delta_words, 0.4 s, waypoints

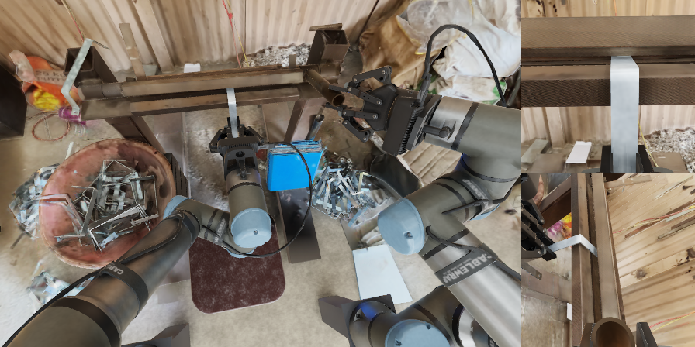R 170 418 317, -74 41 54, -1 -80 61, 31. L -35 589 354, -15 26 95, 99 0 15, 18. Camera 1286, 6 94 34, 100 -6 0

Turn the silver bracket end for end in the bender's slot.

R left 2 up 21 away 15 tipnear 7 tipright 1 open 1 L right 1 up 7 near 6 tipnear 5 tipright 1 close 18
